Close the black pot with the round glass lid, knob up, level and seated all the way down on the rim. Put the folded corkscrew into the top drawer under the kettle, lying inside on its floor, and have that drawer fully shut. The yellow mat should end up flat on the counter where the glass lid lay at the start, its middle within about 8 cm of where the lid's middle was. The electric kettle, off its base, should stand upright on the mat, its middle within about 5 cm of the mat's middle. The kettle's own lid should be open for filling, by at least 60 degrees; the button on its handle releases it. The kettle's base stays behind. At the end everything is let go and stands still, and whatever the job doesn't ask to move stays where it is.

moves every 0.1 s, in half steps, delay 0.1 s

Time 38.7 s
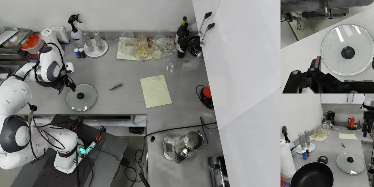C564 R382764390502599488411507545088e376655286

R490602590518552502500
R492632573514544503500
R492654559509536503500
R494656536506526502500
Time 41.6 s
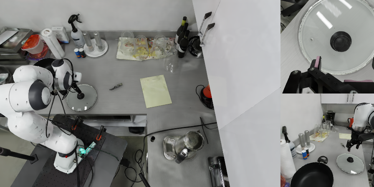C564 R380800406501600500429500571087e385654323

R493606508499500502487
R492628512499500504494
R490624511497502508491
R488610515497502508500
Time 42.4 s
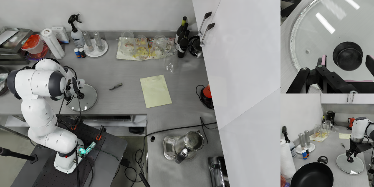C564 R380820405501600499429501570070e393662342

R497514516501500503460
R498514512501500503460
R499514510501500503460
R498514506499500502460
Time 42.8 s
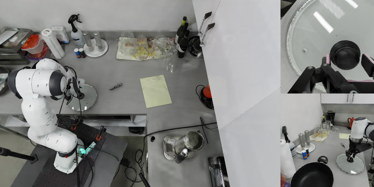C564 R379821406501600500429501570053e394663343

R499510502499500502460
R498508499499500502460
R498508499499500502460
R498508499499500502460
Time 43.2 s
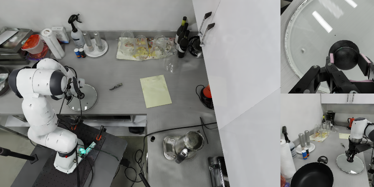C564 R379821407501600500429500570045e394663343

R498508499
R498508499
R498508499
R498508499
R498508499
R498508499
R498508499
R498508499
R498508499
R498508499
R498508499
R498508499
R498470499499504502490
R498432499499508502490
R498386499499512502490
R503344497499512497490
R499318504500514494490
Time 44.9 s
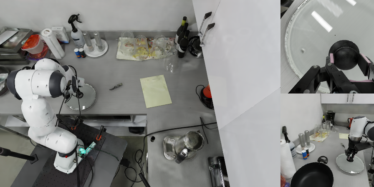C564 R378818407497600499433499574045e394662342

R492310506503516492490
R463330521502520494490
R437352535501524496490
R407394555501530498490
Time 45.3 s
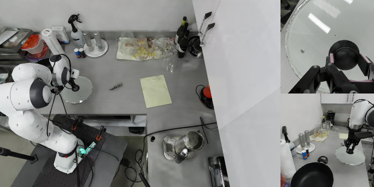C564 R375794412500600500441500581045e384654323

R387428569499534502490
R376458578497534503490
R377478586495534502490
R377490593495534502490
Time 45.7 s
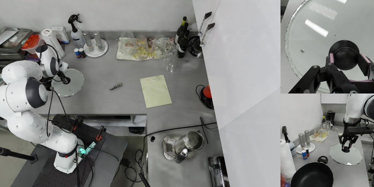C564 R359784421501600502455499589045e382655323

R377494599495534502490
R376494601495534502490
R374490602495534502490
R373488604495534502490
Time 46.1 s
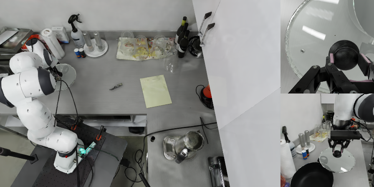C564 R342784434501600502470499596045e384660338

R373486604495534502490
R375484603496534501490
R375484603496534501490
R390502591496528501490
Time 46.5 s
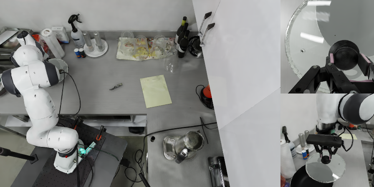C564 R323785448500600501487499599045e380670354

R405522579497524501490
R439518553497516501490
R467508533496510501490
R488488517
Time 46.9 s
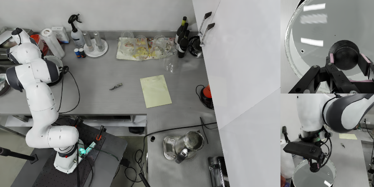C564 R310791457500600501499499600045e374680364

R499472510
R499464504
R498464499
R496470494
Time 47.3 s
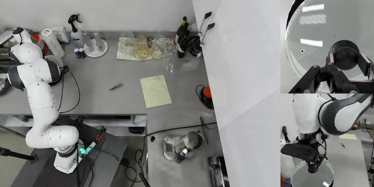C564 R310791460500600500501500600045e373683366

R494478492
R498486489
R499494489
R501498492
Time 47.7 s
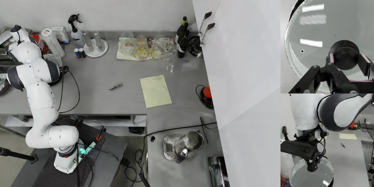C564 R309788460501600500500500600045e372683366

R503502492
R502502494
R504502495
R503502497
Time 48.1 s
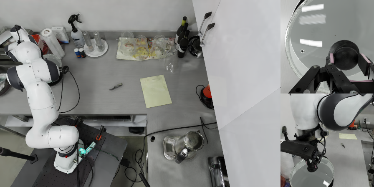C564 R309788459500600499501501600046e373683366

R505500498
R504500499
hold
hold
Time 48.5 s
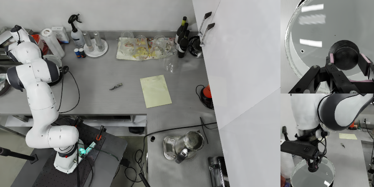C564 R310788459500600499501501600046e373682365

R499500504
R497500503
R497502503
R480514504
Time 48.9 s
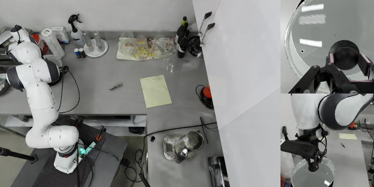C564 R310788459500600499500501600046e373682365

R465528503
R461538501
R461548503
R470550507
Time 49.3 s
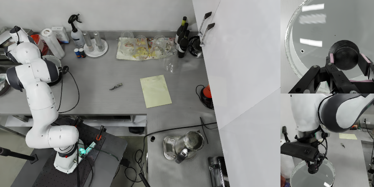C564 R307789458500600499499501600046e372683365

R481546512
R487540514
R490536516
R490528516
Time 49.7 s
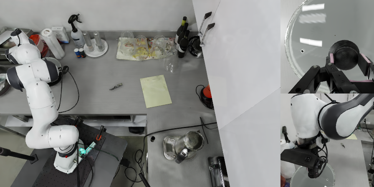C564 R305795457499600499498501600046e371685367

R488522515
R491520514
R491520514
R491520514
R491520514
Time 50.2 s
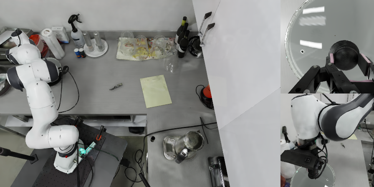C564 R305795457499600499498501600046e370685367

R491518514
R494516511
R497514508
R499510504
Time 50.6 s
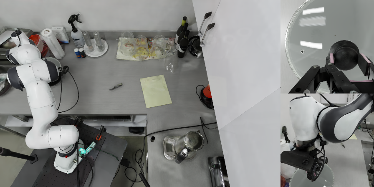C564 R304797459499600500500500600046e370687368

R502506501
R502506501
R503506499
R503506499501498498523
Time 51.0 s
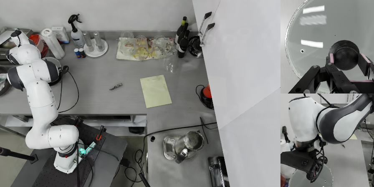C564 R304797459499600500500500600046e369687368

R503504499500498500523
R503504499500498500523
R501502498500500500516
R501468498500500500506
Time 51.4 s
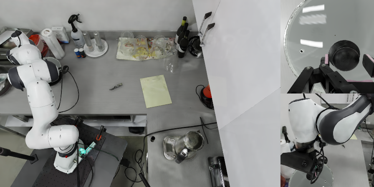C564 R304798459500600500500500600065e369688369

R501432498
R501398496
R503374486
R503368478
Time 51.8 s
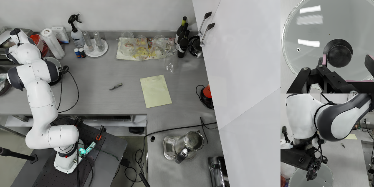C564 R304794462500600501500499600068e369688369

R503372473494498500500
R503410472493498502500
R503446472493496502500
R503474472492496504500
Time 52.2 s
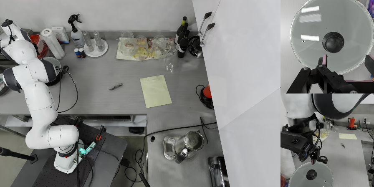C564 R304777462501600503502497600068e369682364

R501488473492494504500
R501490473492494504500
R501490473492494504500
R504490476493496502500
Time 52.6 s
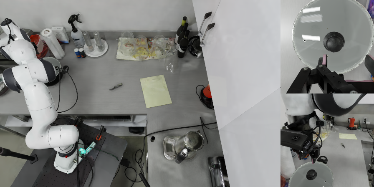C564 R303775462500600502501498600068e369681364

R507490481
R506492487
R507494492
R504498495
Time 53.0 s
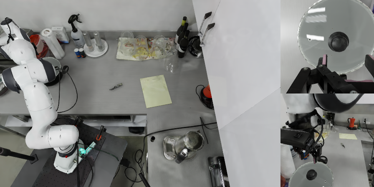C564 R304774459500600500500500600068e370680363

hold
hold
R497502503
R496502505
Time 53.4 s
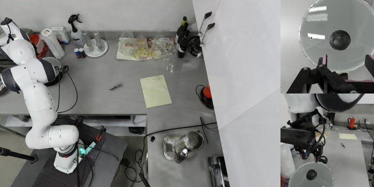C564 R304774459500600499500501600068e370679362

R496502505
R496502505
R496502505
R498502506
R498502506
R498502506
R496502505
R496502505
R496502505
R496502505
R499502504e501502503
R507504505499504504500e505502504
R520508503494508506500e514500503
R538512500490514509500e524498504
R554514497487520514500e535494502
R570518493481524517500e546490501
R583518486480528521500e556486496
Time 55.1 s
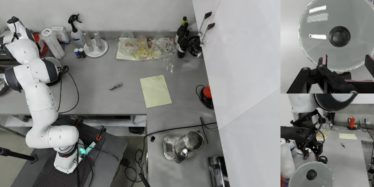C564 R310775460495600495507506600068e374680363

R593518481476530526500e566482493
R601516478475536529500e572478487
R608512474476540532500e577474478
R616506470477546535500e582470471
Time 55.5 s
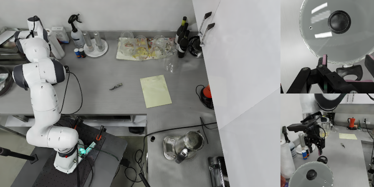C564 R323779460479597485523520595068e383679364

R622500466477552536500e586464460
R629494464478556539500e587462452
R635488464479562542500e585460443
R641486464481566544500e584458436
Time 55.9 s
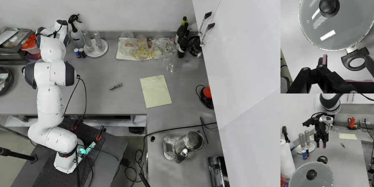C564 R342780459454587482542539582068e397678362

R648482464482570545500e580458428
R654480464484576545500e576458421
R663478463487580544500e570458414
R671478460487584544500e562458407
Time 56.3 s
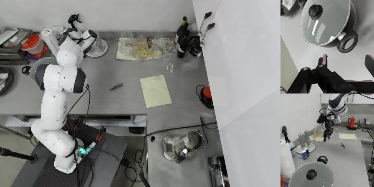C564 R365777459428570497555559558068e412675354

R680480457489588543500e553456402
R688482451491592544500e544458399
R698484442492596542500e532458395
R706490430493598540500e522458393
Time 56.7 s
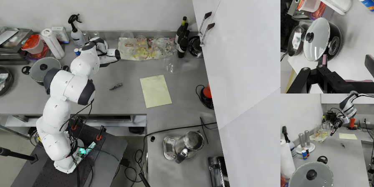C564 R395774457419549532557577528068e424672342

R713494415493600538500e512458392
R717502398492602535500e501458394
R716508378493602533500e489458397
R712516360493604532500e479458402
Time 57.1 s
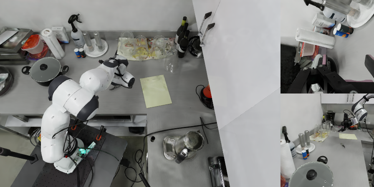C564 R432773448437531571544590499068e431669327

R704524340492604529500e468460409
R691530321492602529500e462460415
R674536302490602528500e455462423
R657542285490600528500e448462431
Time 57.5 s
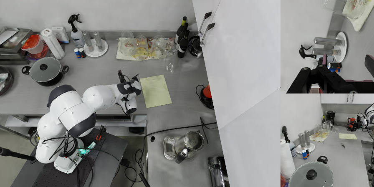C564 R467777426481524595519596480068e432667312

R635546274489598526500e444464441
R613550266489594526500e441466450
R588552264490592524500e440466460
R563552264490588524500e439468468
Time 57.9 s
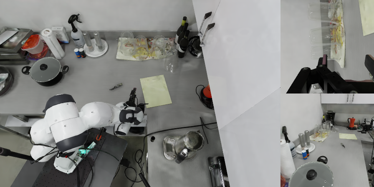C564 R492785393528527592491596475068e429664299

R539552270490584524500e438470477
R518550278488580523500e438470483
R499546288488574521500e442472490
R483542304489568519500e444474497
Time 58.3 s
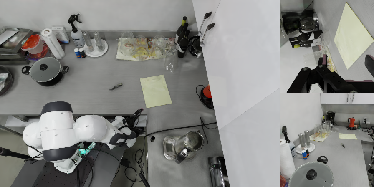C564 R501793363558534574470593481068e424662292

R472540319490562518500e449476506
R463536339490556518500e454478511
R460530359490548516500e459478515
R458524382491540514500e462480519
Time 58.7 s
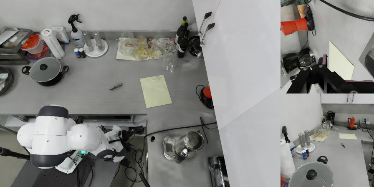C564 R500801332577544546453588494068e419661287

R462518402490532509500e467482522
R465512424491524507500e473484524
R473504448492516506500e476484528
R481498468493508502500e479486529
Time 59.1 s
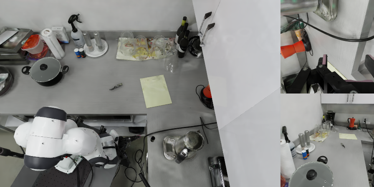C564 R496805319581549532448585501068e417660286

R486496480493504502500
R487496487494502500500
R489496490494500500500
R489494490494500500500
